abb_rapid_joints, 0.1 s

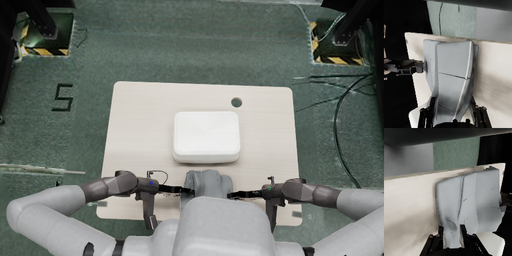R joints 56 60 -119 -97 -64 -18 -15, 219 -108 28, 0 76 -65, 0 65 76, 28. L joints -38 60 95 -97 67 -24 13, 223 71 48, 0 -81 -58, 0 58 -81, 57. Camera 33 49 1286, 35 1 -94, 4 -100 0
T_ROB_R: MoveAbsJ [55.9,59.8,-118.9,-96.8,-64.1,-18.3,-15.2], vmax, fine, tool0;
T_ROB_R: g_MoveTo 28.4;
T_ROB_L: MoveAbsJ [-38.0,59.6,95.3,-97.5,67.3,-24.0,12.7], vmax, fine, tool0;
T_ROB_L: g_MoveTo 57.1;

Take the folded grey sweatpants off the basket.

T_ROB_R: MoveAbsJ [56.2,60.9,-119.1,-96.6,-64.7,-19.0,-16.2], vmax, fine, tool0;
T_ROB_R: g_MoveTo 32.4;
T_ROB_L: MoveAbsJ [-38.3,60.6,95.3,-97.4,67.5,-24.4,13.6], vmax, fine, tool0;
T_ROB_L: g_MoveTo 59.6;
